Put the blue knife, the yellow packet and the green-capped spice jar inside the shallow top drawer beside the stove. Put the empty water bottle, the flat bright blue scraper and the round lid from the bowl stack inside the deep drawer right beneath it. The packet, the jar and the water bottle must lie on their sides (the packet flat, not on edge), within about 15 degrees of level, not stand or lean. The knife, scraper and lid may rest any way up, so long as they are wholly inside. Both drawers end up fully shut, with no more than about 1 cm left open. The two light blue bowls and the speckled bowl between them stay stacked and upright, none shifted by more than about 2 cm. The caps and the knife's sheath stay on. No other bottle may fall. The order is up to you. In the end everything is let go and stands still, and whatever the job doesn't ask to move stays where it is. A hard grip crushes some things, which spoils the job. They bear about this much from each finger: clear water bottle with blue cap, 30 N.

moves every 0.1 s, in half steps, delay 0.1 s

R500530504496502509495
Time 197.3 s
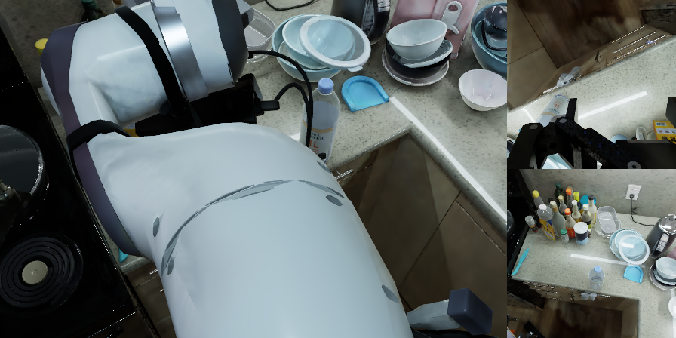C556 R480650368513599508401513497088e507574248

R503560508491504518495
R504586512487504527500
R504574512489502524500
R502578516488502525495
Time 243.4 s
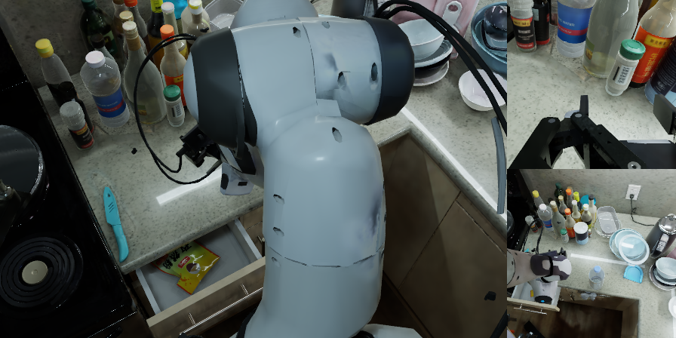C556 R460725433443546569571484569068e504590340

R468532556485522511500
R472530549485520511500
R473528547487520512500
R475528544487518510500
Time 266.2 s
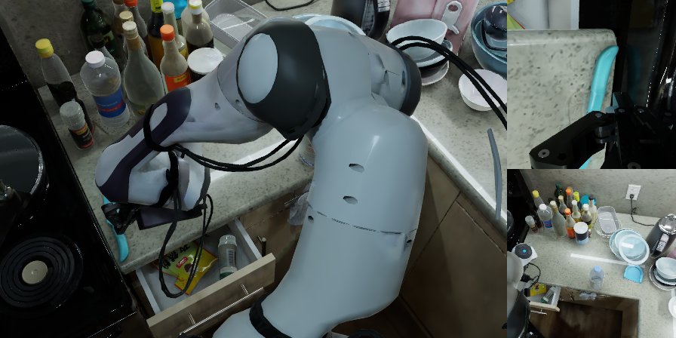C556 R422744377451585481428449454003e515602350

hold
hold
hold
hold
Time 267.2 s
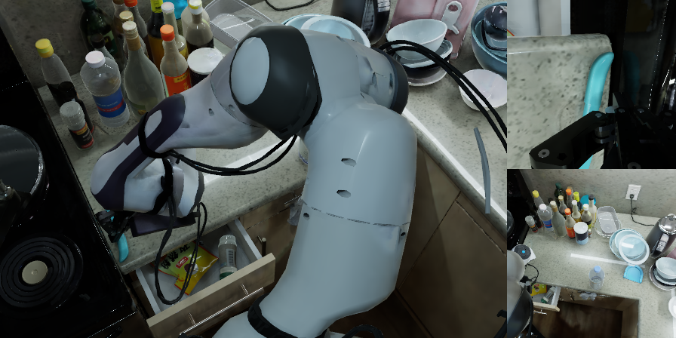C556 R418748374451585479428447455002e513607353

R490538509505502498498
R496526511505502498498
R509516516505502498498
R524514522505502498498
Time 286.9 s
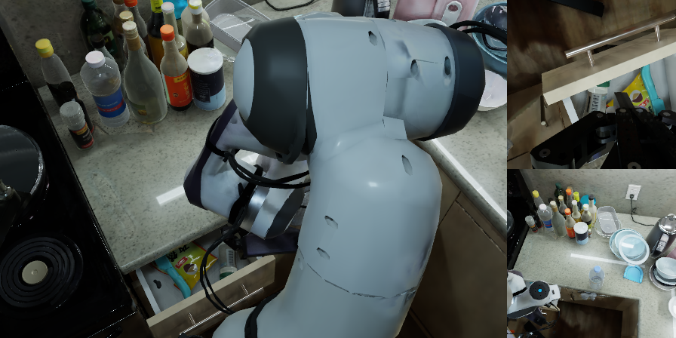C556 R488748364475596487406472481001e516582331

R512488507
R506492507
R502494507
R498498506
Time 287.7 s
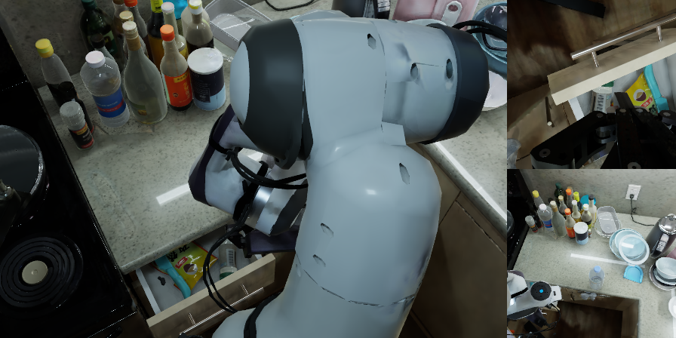C556 R490746364475596486405473483001e515581329

R497500507
R499500508
R500500506
R500500506
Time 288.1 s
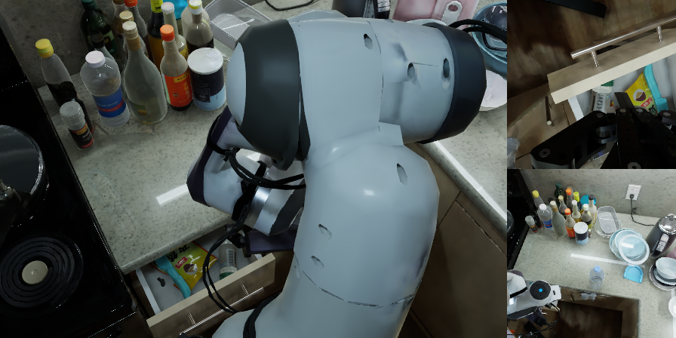C556 R490746364476596487405474482001e515581329

R499502504
hold
hold
hold
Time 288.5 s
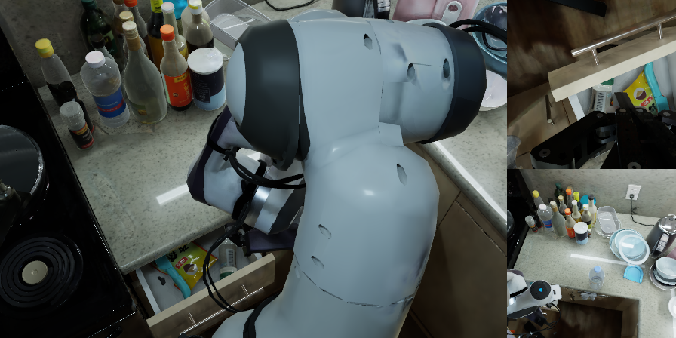C556 R490746365476596487405474482001e515581329

hold
R503508497496506500500e503506508
R513522488486518508500e515518523
R527544474473534515500e533536543
R540566464462554526500e554560566
R545586462456570537500e576586585
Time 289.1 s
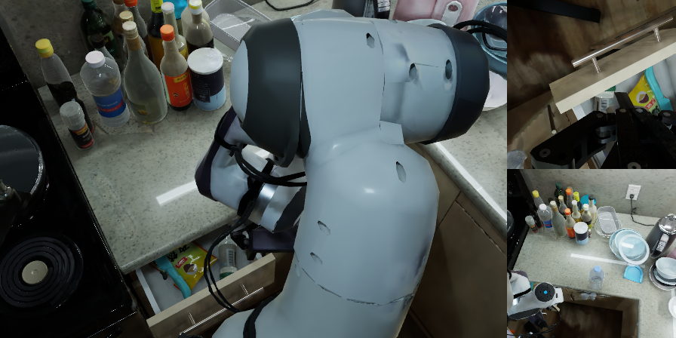C556 R491747363473595484405471489001e516581329

R545600468456582547500e596608597
R546608481463588552500e611628596
R551612500474592552500e616640588
R556610517484590547500e611642573
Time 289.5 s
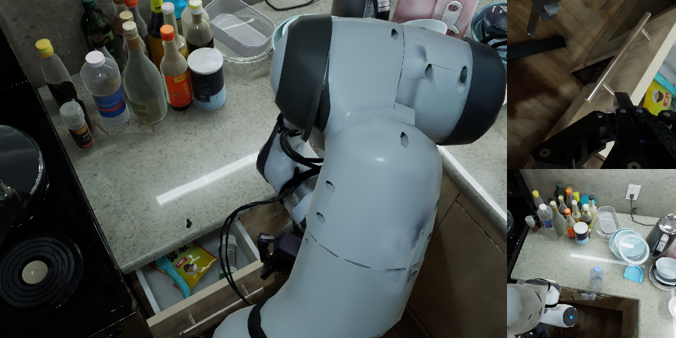C556 R499758356445581479419456539001e527593340

R558602529493582540500e600634558
R554588532499568530500e581616540
R540568528504548519500e558588527
R520546521505528510500e534558517
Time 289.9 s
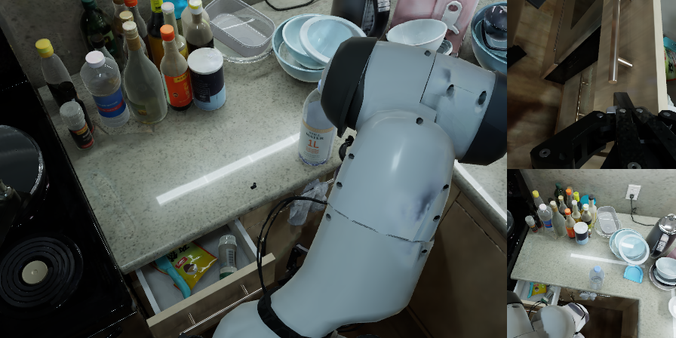C556 R509769358426568500452447569001e540608348

R502528516505514504500
R493516512504506501500
R493512508
R492510505
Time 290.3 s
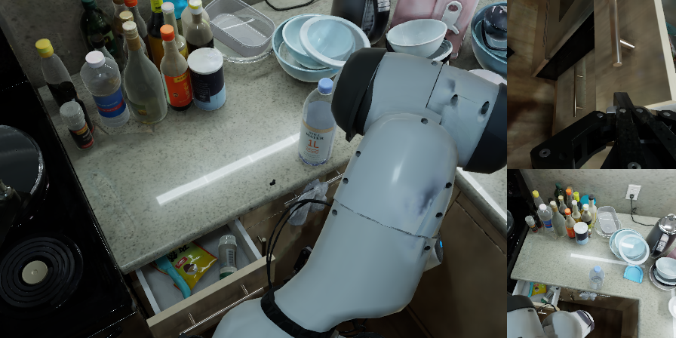C556 R511773360425565507459445573001e543613349

R491510501
R492510499
R493510497
R497508497
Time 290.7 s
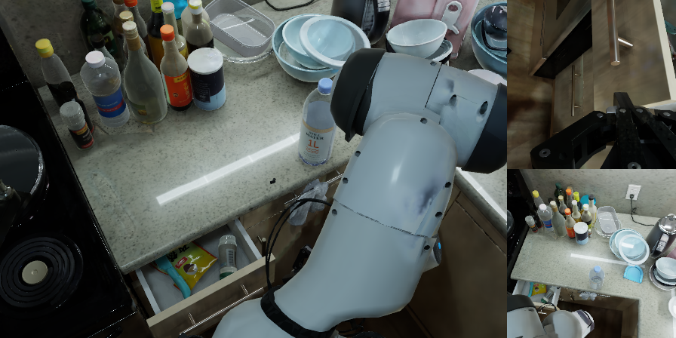C556 R511773360425565508460444573001e543614349

R500504500
hold
R503500503
hold
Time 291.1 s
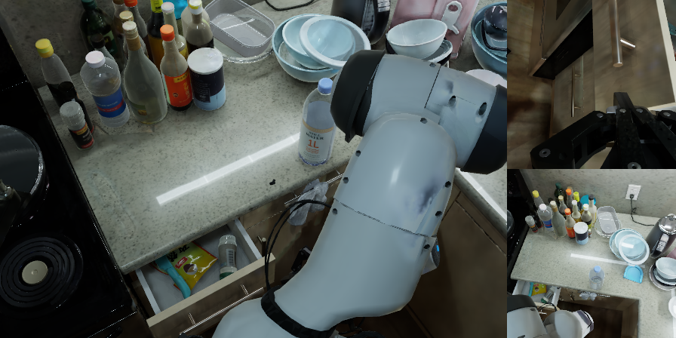C556 R510774360425565508460444573001e543615350

hold
R488526498
R475554497
R465580495
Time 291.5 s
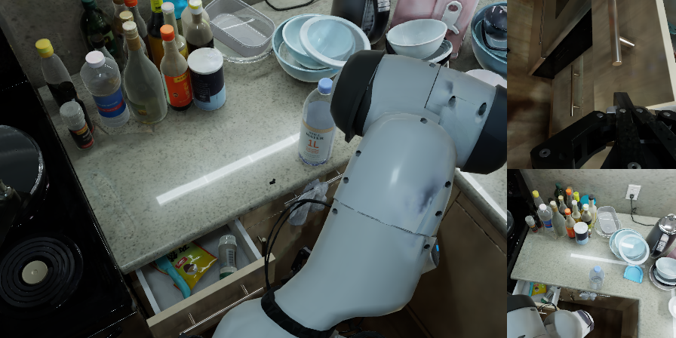C556 R510775361425565509460444572001e543616350

R471574493
R466580500502500501500
R464582510504500500500
R471568514
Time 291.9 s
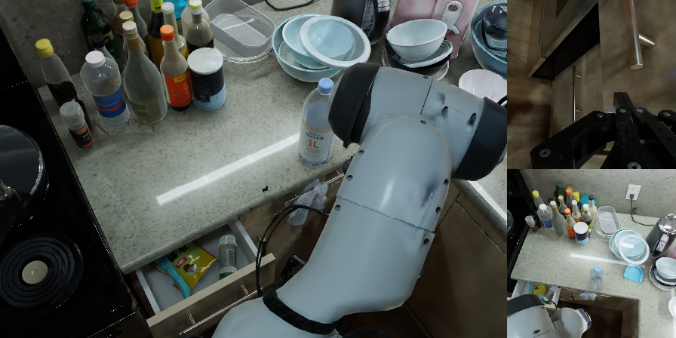C556 R504784360424565509461443572001e544624353

R474550522509502499500
R480530531511502500500
R478514547515504501500
R474506561518504503500
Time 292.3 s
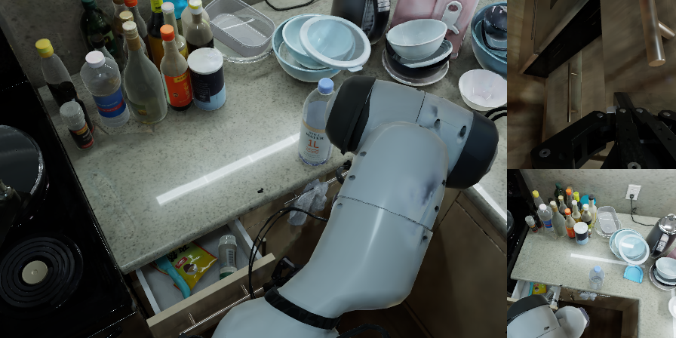C556 R499791363424564512461440570001e544632355

R465502581522508504500
R455500599528510506500
R456500597526510506500
R455498600527510508500
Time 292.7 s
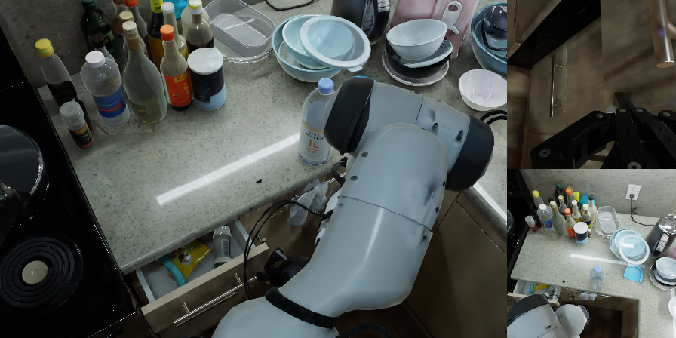C556 R495792371424562520463434565001e544634356

R455498600529510509500
R460496592527510508500
R461496590527510508500
R466494583524510509500
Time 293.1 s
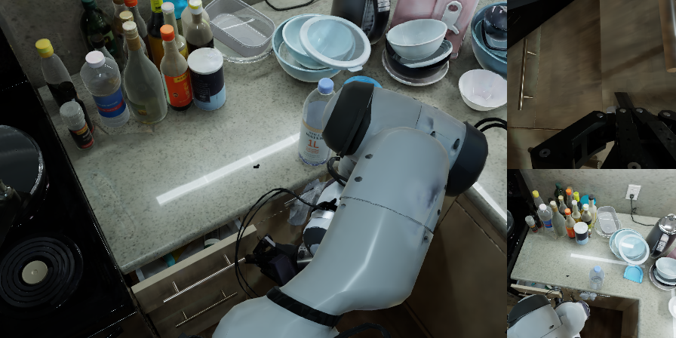C556 R488792383424558529466426558001e543638356

R469494576522508509500
R473494569520508510500
R482492553514506508500
R486492546510506506500
